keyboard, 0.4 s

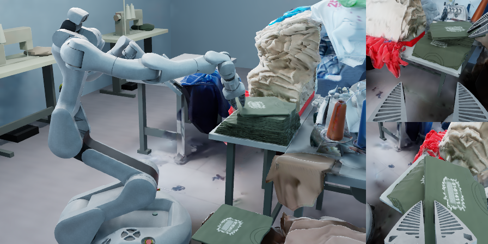R 277 639 1983, 30 77 57, 93 -37 2, 25. L -15 624 2211, 76 65 -1, -2 1 -100, 119. Base. Camera 806, 0 34 94, 100 0 0

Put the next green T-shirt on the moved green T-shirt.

R> d2 f6 w1
